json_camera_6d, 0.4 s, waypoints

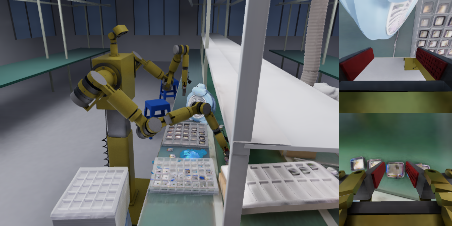R 344 244 1455, 45 77 45, 8 47 -88, 46. L 116 -148 1990, -2 94 34, -12 34 -93, 83. Camera 761, 0 -94 -34
{"right": {"position": [0.344, 0.244, 1.455], "rotation": [0.888, -0.433, -0.156, 0.077, 0.474, -0.877], "gripper": 0.046}, "left": {"position": [0.116, -0.148, 1.990], "rotation": [0.993, 0.058, -0.103, -0.117, 0.339, -0.934], "gripper": 0.083}}

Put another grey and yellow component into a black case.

{"right": {"position": [0.330, 0.215, 1.444], "rotation": [0.888, -0.432, -0.158, 0.075, 0.476, -0.876], "gripper": 0.055}, "left": {"position": [0.116, -0.148, 1.989], "rotation": [0.993, 0.060, -0.103, -0.117, 0.338, -0.934], "gripper": 0.083}}
